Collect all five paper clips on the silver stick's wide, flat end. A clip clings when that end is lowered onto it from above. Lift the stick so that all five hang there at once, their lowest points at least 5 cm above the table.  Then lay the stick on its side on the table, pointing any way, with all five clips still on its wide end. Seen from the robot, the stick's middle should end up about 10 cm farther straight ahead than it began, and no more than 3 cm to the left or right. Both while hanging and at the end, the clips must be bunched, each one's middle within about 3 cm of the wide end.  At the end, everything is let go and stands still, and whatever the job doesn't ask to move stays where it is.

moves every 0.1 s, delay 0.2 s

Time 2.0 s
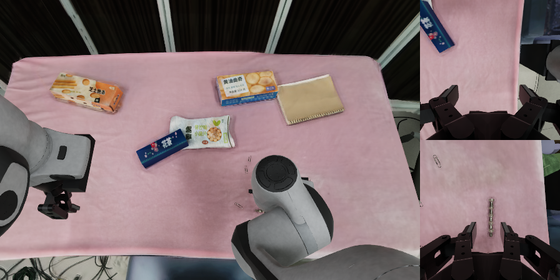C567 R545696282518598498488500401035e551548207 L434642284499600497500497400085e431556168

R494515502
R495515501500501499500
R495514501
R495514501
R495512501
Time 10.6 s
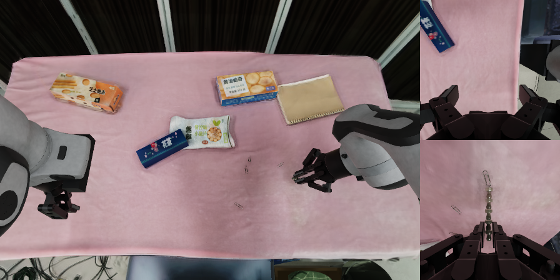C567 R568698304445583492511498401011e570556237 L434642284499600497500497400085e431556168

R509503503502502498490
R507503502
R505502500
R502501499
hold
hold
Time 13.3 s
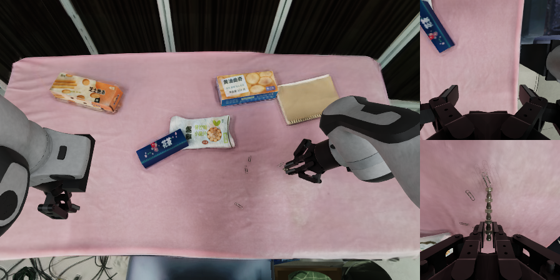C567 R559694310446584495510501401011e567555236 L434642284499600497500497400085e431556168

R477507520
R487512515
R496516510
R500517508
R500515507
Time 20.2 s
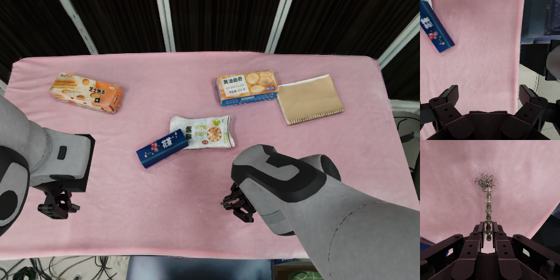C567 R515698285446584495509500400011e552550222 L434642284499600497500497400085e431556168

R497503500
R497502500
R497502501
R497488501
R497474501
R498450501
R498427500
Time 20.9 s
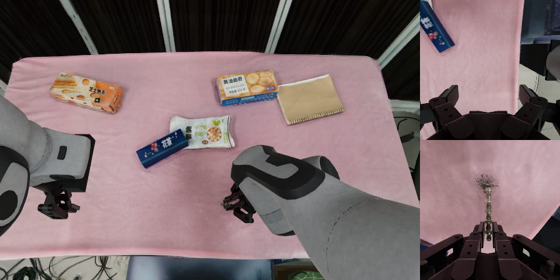C567 R515699285446584495509500400011e552550222 L434642284499600497500497400085e431556168

R499434498
R503450495
R507472490
R509488486
R509495486496500500490
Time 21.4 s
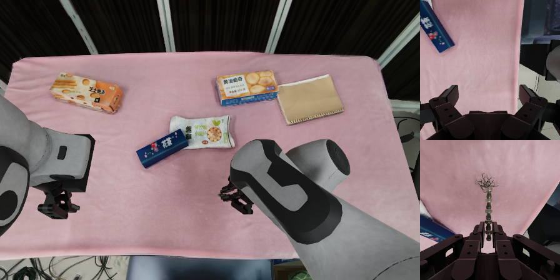C567 R512682288446584497510503401011e551548207 L434642284499600497500497400085e431556168

R508495488496500500490
R506494492
R504494496
R501495498
R500497499
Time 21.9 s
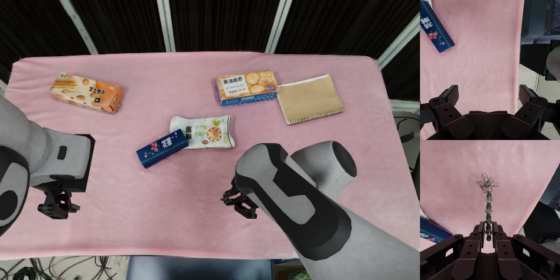C567 R514681285446584495510500400011e551547203 L434642284499600497500497400085e431556168

hold
hold
hold
R499502501
R499501501
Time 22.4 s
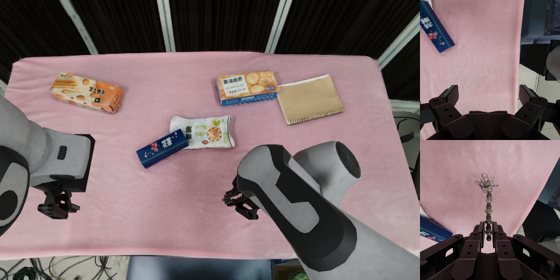C567 R514680284446584495509500400011e551547201 L434642284499600497500497400085e431556168

R499501501
R499501501
R499501501
R499501501
R499501501
R499501501
R499501501
R499501501
R499501502
R499501502
R499500502
R499500502
R500500502
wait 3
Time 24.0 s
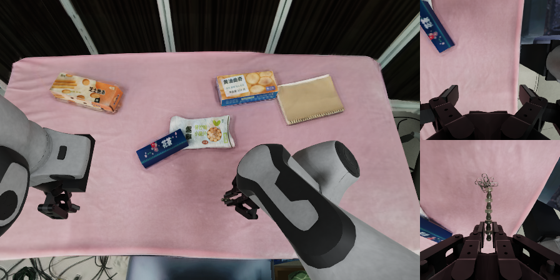C567 R514680285446584495509499400011e551547201 L434642284499600497500497400085e431556168

hold
R506504505501500494490
R512507510502500487490
R518512516503500480490
R521516520503501476490
R522520522503502475490
R524523523503502475490
R525527524503503475490
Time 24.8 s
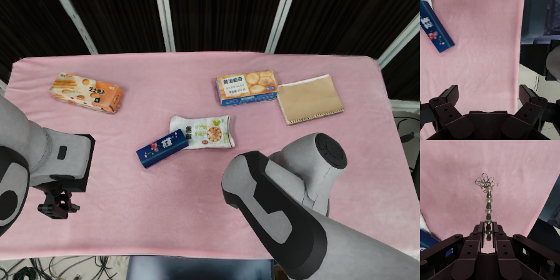C567 R520683288464593496512500401011e550548204 L434642284499600497500497400085e431556168

R526530524503503475490
R526532525503503475490
R525534525503503476490
R524535525503503478490
R522534524503504480490e520516560
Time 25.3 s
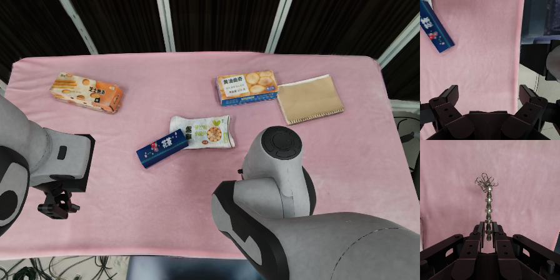C567 R531692296500600500513500401011e550549216 L434642284499600497500497400085e431556168

R519531521503504483490e517517554
R517527517501504486490
R515521513500504488490
R512516511500503489490
R510511509500503491490
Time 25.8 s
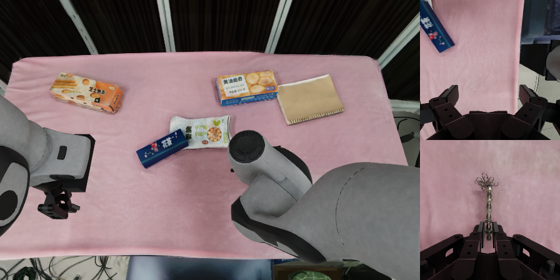C567 R538703302523597504512501401011e556553233 L434642284499600497500497400085e431556168

R507509506500502493490
R505509503500502495490
R505509502500502496490
R504508500500502497490
R504507500500502497490
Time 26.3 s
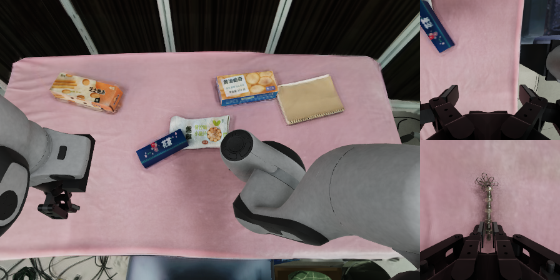C567 R540707305530595504511500401011e557557240 L434642284499600497500497400085e431556168

R504507500500502497490
R504505500500502497490
R503503500500502498490
R503501500
R504500500
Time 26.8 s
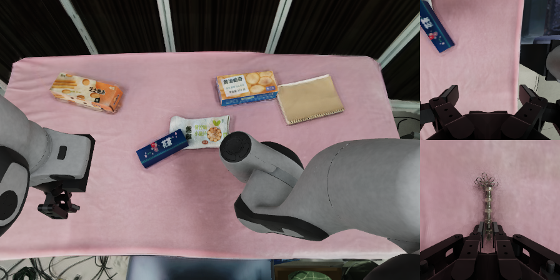C567 R541710305530595503511500401011e558558243 L434642284499600497500497400085e431556168

R504500500
R504500500
R503500500
hold
hold
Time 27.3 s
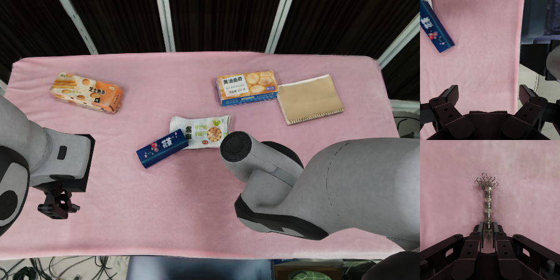C567 R541710305531595503510500401011e558558243 L434642284499600497500497400085e431556168

hold
hold
hold
hold
R500500500500500500514
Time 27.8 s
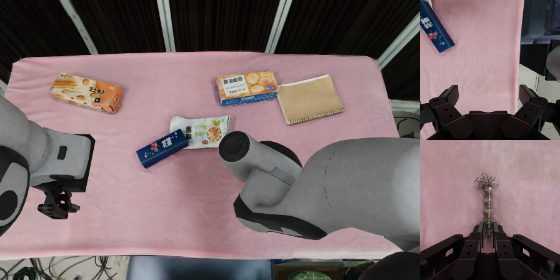C567 R541710305532595503509500400011e557558243 L434642284499600497500497400085e431556168

R500500500500500500512
R500500500500500500512
hold
hold
hold
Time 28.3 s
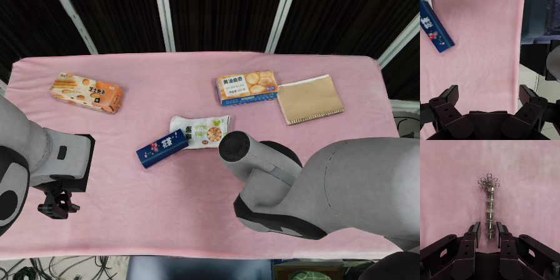C567 R542710305532595503509500400023e557558243 L434642284499600497500497400085e431556168

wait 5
R500497500500500500511
R500494500500500500511
R500476500500500500507
R500459499
R500441499
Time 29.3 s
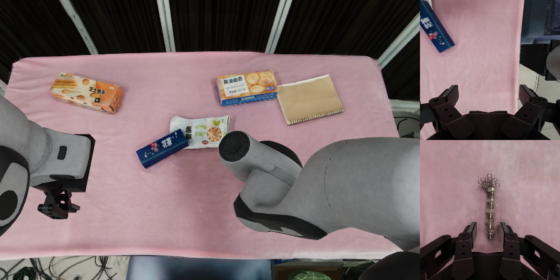C567 R542710305532595503509500400034e557558242 L434642284499600497500497400085e431556168

R502429498
R505443494
R507463490
R508483487
R507495487
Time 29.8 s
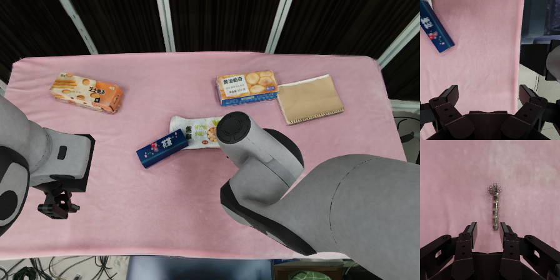C567 R540693308532595503508500400034e554552230 L434642284499600497500497400085e431556168

R505499489
R504499491
R503497494
R502496497
R500496499
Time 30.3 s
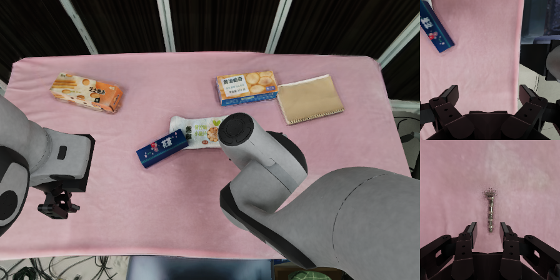C567 R541691306533595502509499400034e553551225 L434642284499600497500497400085e431556168

R499498500
hold
R498501501
R498502501
R498502502
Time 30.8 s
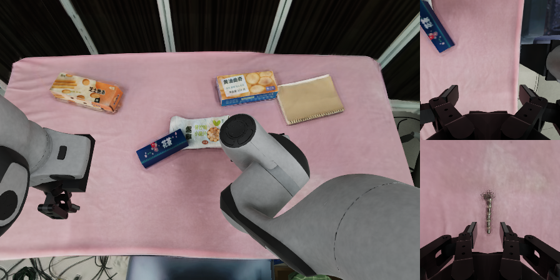C567 R542690305533594503509499400034e552550223 L434642284499600497500497400085e431556168

R498502502
R499502501
R499502501
R500502501
R500502501
R500502501
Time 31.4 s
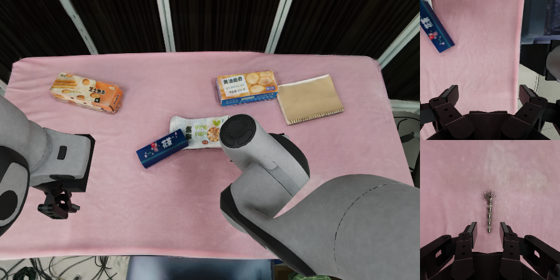C567 R541690305532595503510500400034e552550223 L434642284499600497500497400085e431556168

R500502500
hold
hold
hold
hold
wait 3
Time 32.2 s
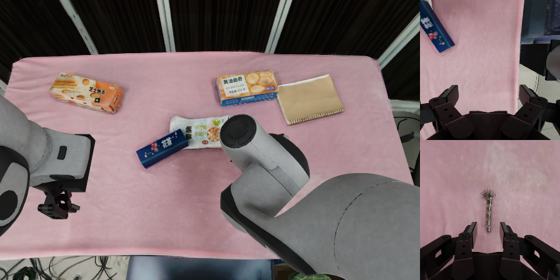C567 R541690305532595503510500400034e552550223 L434642284499600497500497400085e431556168

hold
hold
hold
hold
hold
